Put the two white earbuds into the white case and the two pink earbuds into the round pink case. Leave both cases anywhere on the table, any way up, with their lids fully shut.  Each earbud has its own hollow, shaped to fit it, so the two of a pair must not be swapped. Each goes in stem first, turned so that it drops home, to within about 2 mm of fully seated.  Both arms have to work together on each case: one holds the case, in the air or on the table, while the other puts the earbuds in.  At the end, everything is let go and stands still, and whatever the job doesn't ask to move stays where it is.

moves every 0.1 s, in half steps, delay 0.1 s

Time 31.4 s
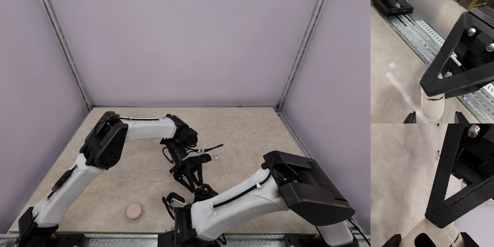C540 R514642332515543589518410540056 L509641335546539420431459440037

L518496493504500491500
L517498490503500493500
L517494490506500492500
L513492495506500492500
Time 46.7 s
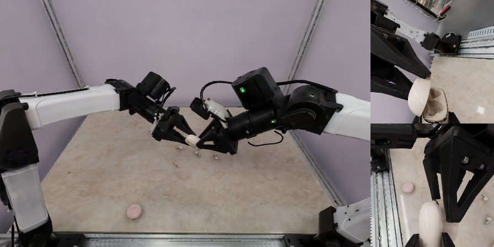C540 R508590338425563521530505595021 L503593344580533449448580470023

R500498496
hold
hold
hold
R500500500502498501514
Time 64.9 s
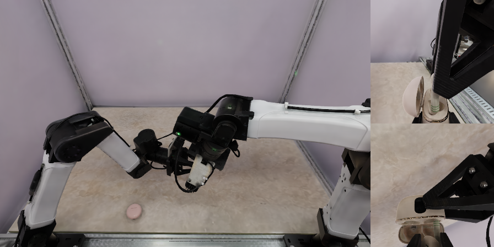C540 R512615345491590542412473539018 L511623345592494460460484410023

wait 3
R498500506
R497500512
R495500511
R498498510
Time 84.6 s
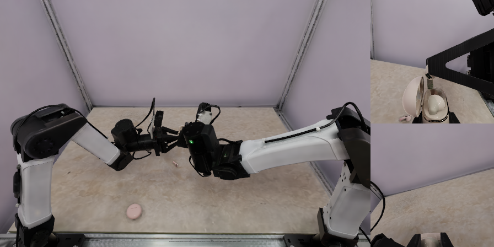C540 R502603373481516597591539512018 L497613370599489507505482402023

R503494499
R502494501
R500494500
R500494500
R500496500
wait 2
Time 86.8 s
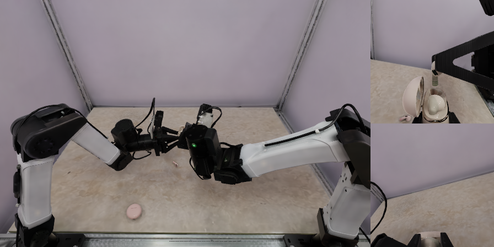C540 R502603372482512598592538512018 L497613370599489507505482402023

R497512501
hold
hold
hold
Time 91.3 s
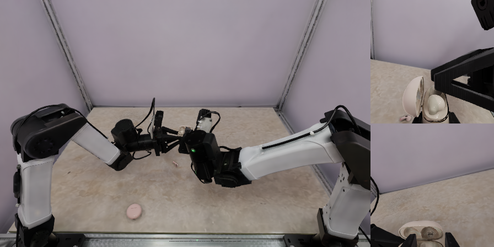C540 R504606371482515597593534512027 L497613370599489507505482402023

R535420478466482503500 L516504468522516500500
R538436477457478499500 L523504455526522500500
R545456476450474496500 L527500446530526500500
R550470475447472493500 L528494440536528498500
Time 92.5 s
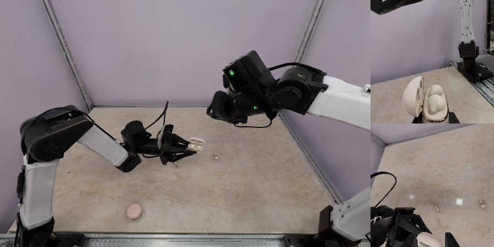C540 R519584364457566562589544514027 L506614354597492479481518403023

R498536449436494501500 L522510444531528504500
R496542448436498503500 L522508444532528502500
R499532452437502506500 L519506445529528504500
R497522451440502509500 L518502447527526503500
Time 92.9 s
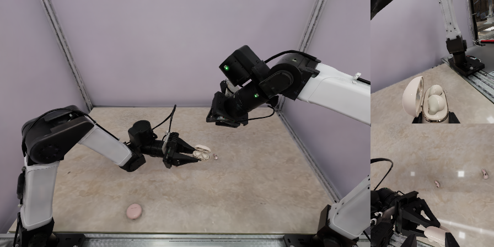C540 R519590359456580540588547503027 L509616348595497468471530409023

R496516453440504509500 L513500453523522501500
R494516452440504509500 L507494462517520501500
R494516452440504509500 L502488470513516499500
R494516452440502509500 L499484478510512498500
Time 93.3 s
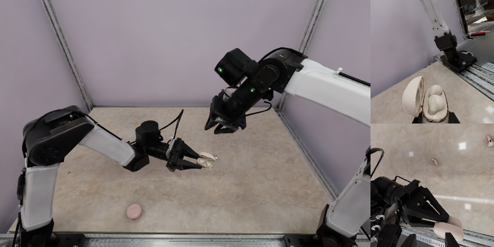C540 R517595355455587519587548488027 L512618344592502461464538415023

R494514452440502509500 L496482479505510498500
R492512453440502509500 L495480481505510498500
R490514461449502509500 L495478481503510497500
R492512468460502507500 L495478481503510497500
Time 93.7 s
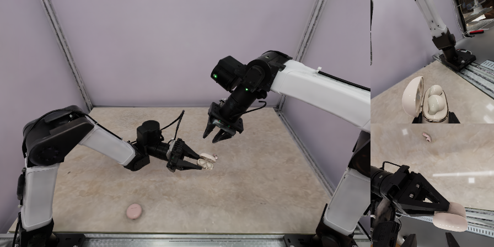C540 R516600352453588497586545474027 L512619343592503461463539416023

R494508474469502506500 L497476481503508497500
R499504478478502506500 L499478487503506497500
R501508483481502503500 L499486493
R501514487485500500500
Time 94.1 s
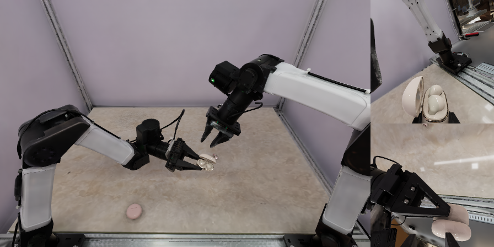C540 R514602350451586487584544468027 L512616341590502457460541418023

R499514493488500502500 L500504504
R498516495490500502500 L500506504
R499516497492500503500 L500504504
R499508497492500503500 L500504504
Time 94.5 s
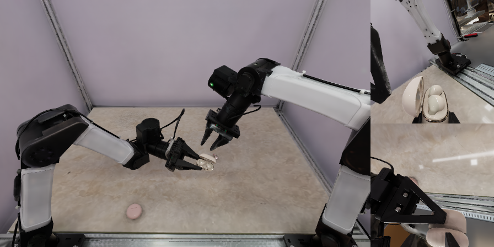C540 R514605349451586484585542467027 L512615341590502456459541419023

R499500497495500502500 L500504504
R499498497495500502500 L500504504
R500496496 L500504504
R500496496 L500504504
R500496494 L501504503
R500496496 L501504503
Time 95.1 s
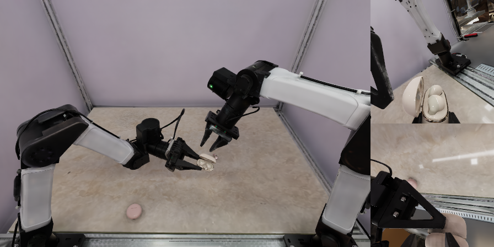C540 R514606350451586484584542466027 L512615341590502456459541419023

R500496496 L502504501
R502496496
R502496496 L501504503
R502496496 L501504503
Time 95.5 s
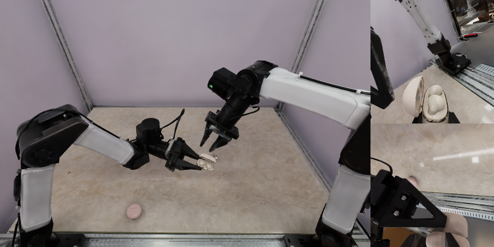C540 R514606349450585482584542466027 L512615341590502456459541419023

R503498497 L501504503
R503496499
hold
L502504501
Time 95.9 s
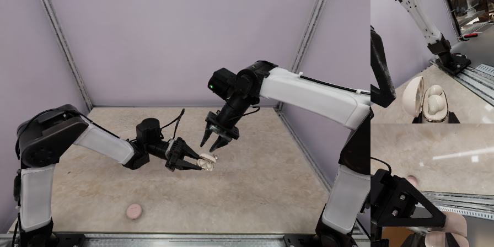C540 R514606349450585482584542465027 L512615341590502456459541419023

R499496502
R499496502
hold
hold
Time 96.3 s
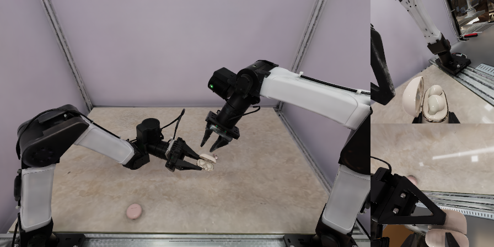C540 R514606349451585482584542465027 L512616341590502456459541418023

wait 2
R497502497
R494502493
R492504488499502502500
R490506483
R490508478
R488508473
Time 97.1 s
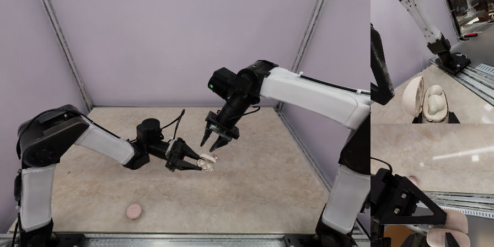C540 R514606349450585482584541464027 L512616341590503456459541418023

R487504469
R488496471504500506500
R490494472504500506500
R489496469505500504500
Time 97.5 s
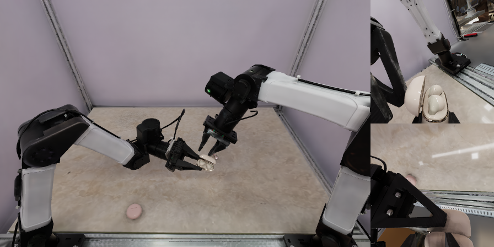C540 R513608346451585481584540463027 L512616341590503456459541418023

R488500467
R488504467
R492504473
R494504478
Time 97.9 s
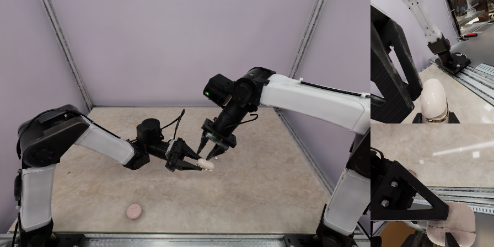C540 R511608342450584480584541463027 L512616341590503456459541418023

R497500488506502502500
R498500488506500502500
R499502491
R501502492
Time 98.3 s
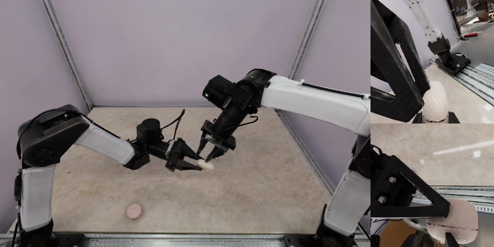C540 R510608341449584480583541462027 L512616341590503456459541418023

R500496485
R500490480
R500482474
R501474472
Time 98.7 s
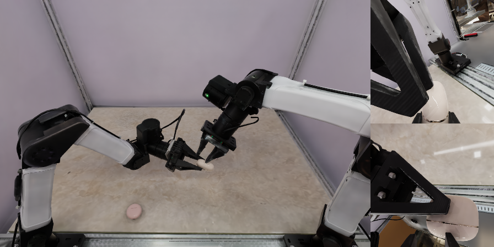C540 R510607339449584480583542463027 L512616341590502456459541418023

R506468474
R508460475
R510464482
R507470490
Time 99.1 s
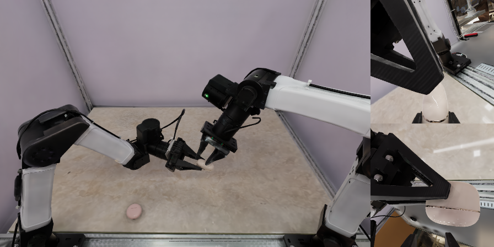C540 R510605336449584480583542464027 L512616341590502456459541418023

R507480494
R507486494
R504486495
R504486495
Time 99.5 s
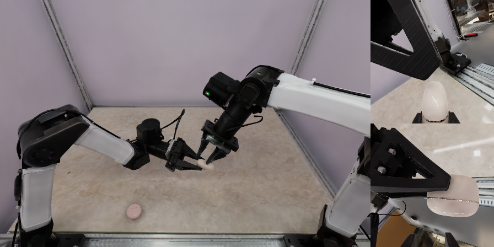C540 R510603336449584480583541463027 L512616341590502456459541418023

R503486497
R503488499
R502494501
hold
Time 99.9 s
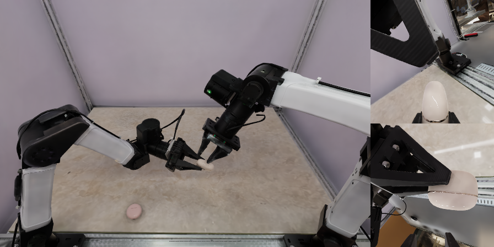C540 R511601335449584482583543464027 L512616341590502456459541418023

hold
hold
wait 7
R513500479500500500540 L489508506
R527498462500498500540 L479518513
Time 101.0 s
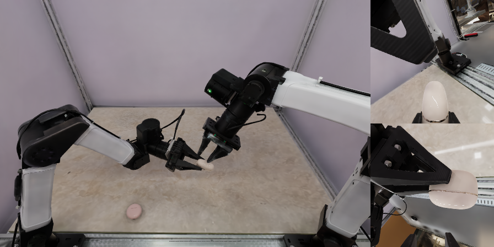C540 R511601335449584482583543464034 L512616341590502456459541418023

R538492442506494502528 L473528523506498500500
R538482436513488505500 L469540532510498502500
R523476447522480509500 L479548535517498505500
R506478459529472512500 L489554530522498509500
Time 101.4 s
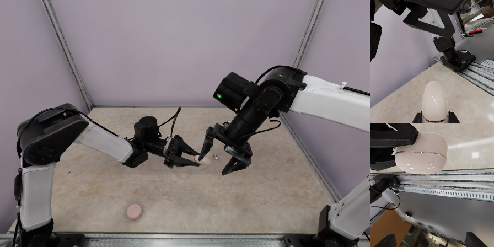C540 R516599326449584482584544469068 L510616345591503460463546419023

R495486472534466512500 L503552529526498511500
R489490476538462514500 L509544534531496509500
R488488477539460515500 L511544540531494509500
R485482479541460517500 L510550543530490511500
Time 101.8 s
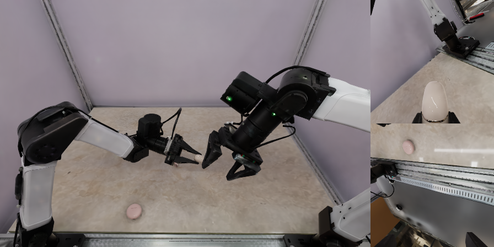C540 R517596319447583485585552488068 L510620350592509462464556426023

R485480479542460518500 L509554545529490512500
R484480480544458519500 L509552545529490512500
R483480480544458519500 L511550541531492513500
R483480480544458519500 L512548538531492513500
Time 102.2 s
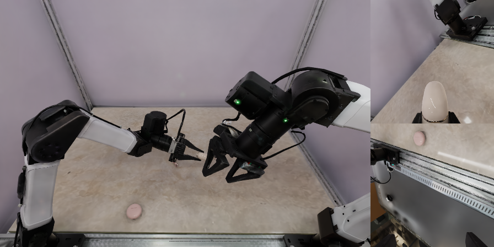C540 R516592313443581488580558514068 L513623356593517468465567435023

R480478481544458519500 L519550523531496515500
R480480481544458519500 L523550512531498515500
R478486486544460519500 L529550497530502517500
R473494493546460519500 L535550484531506520500
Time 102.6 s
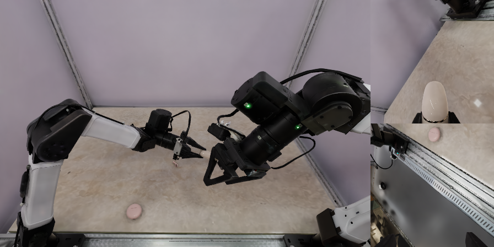C540 R515589308440579489570559540068 L516627361593526476465576445023

R467514506546462519500 L540550473530508521500
R461528516548462520500 L540550473530508521500
R452538525550462521500 L536552476530508521500
R447540528552460522500 L535554480530506521500
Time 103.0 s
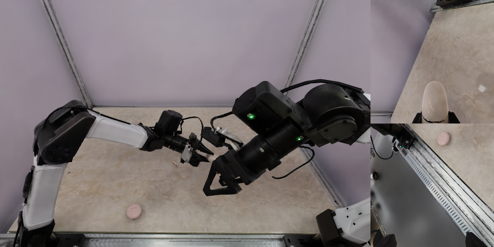C540 R514593307437578492558553561068 L523630359591536478458581460023

R442536530553460524500 L535552480530506521500
R442534530554460527500 L535550480530506521500
R441534532554460527500 L535548478530508521500
R440532533554460527500 L535548480531508520500
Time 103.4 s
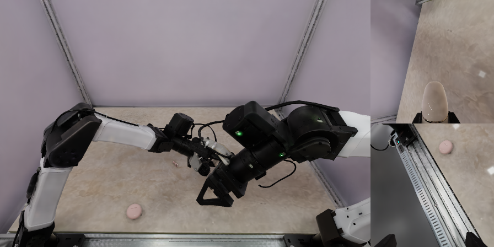C540 R509602309435576495542542580068 L529635356587546482451583474023

R440530535553460529500 L527552477527506518500
R440532535553460529500 L520554474525506519500
R441540538552462526500 L501560461519504517500
R441540536551464524500 L488560456514504513500
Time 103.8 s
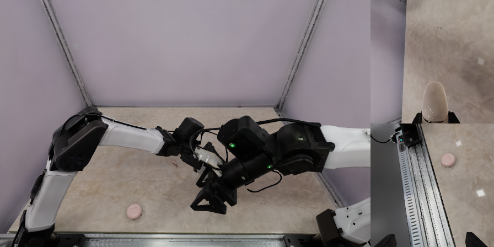C540 R504609311429571497523527594068 L534640353583554487445582487023

R449524528539472521500 L483550463508504508500
R456512523531476520500 L475554466504502506500
R464504519525480519500 L480538474
R469506517522482516500 L482530475
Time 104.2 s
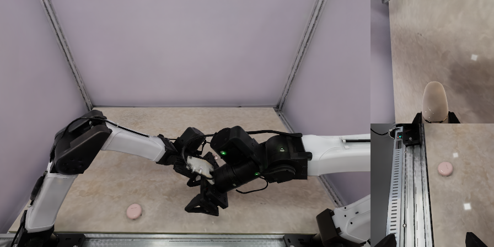C540 R500615314426567499509512599068 L532648349580559489440579491023

R474512515519486512500 L486526472
R477510512513488510500 L491514475
R483508510509492508500 L496510479
R485506511507494509500 L496510483
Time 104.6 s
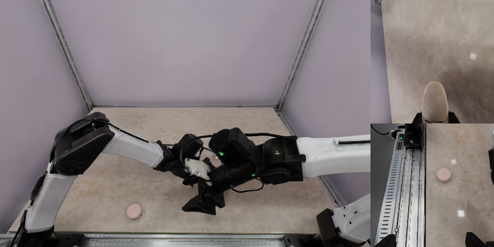C540 R498616315424565499503505600068 L530652347580559489440579492023

R485506509506494507500 L494516482
R487508510506494507500 L493522482
R485508509506494507500 L491530481
R487506510504496506500 L491528481
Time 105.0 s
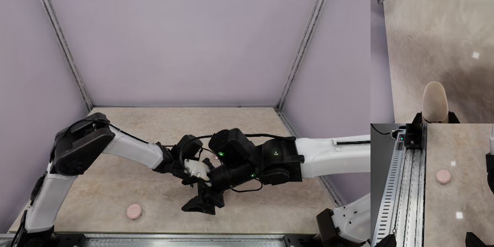C540 R497616315423564499501503600068 L530652347581558490441581493023

R488508508502496505500 L491528481
R490508509502498505500 L491528481495504502500
R490508509502498505500 L491528481494504504500
R491506507 L489530480494504504500
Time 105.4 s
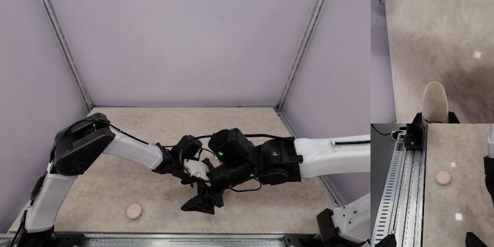C540 R497616316422563499500502600068 L530652347582557491443582493023

R492500503 L489530480494502504500
R495496502 L491528481494504504500
R497496501 L494518484
L501502492
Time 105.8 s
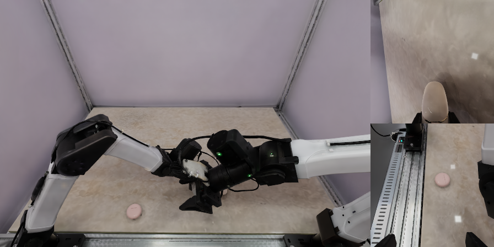C540 R496617317421562499499501600068 L529655345581558490441580493023

L500498496
L500498496
hold
hold
